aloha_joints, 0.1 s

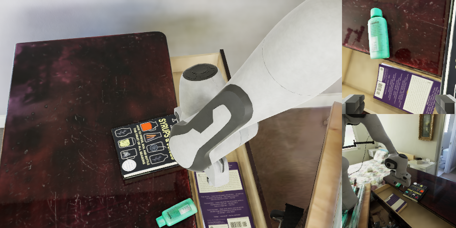R joints 45 24 -32 -144 49 149 -31, 409 68 82, -14 15 -98, 69 -69 -21, 77. Camera 292 556 978, 22 -54 -81, -93 -38 0
[0.778, 0.414, -0.554, -2.506, 0.853, 2.597, -0.545, 0.99]

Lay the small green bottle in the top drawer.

[0.980, 0.456, -0.587, -2.494, 0.844, 2.707, -0.419, 1.00]
